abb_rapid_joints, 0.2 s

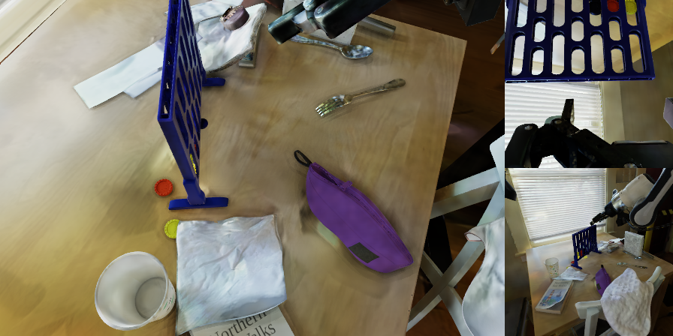R joints 51 21 -35 -135 0 204 17, 667 190 312, 79 12 -60, -14 99 1, 88. Camera 657 484 531, 4 -45 -89, -100 -9 0
MoveAbsJ [50.9,20.6,-35.0,-134.6,-0.4,204.0,16.6], vmax, fine, tool0;
g_MoveTo 88.1;

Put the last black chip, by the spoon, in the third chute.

MoveAbsJ [53.4,20.8,-37.4,-135.7,2.2,206.5,14.5], vmax, fine, tool0;
g_MoveTo 87.8;
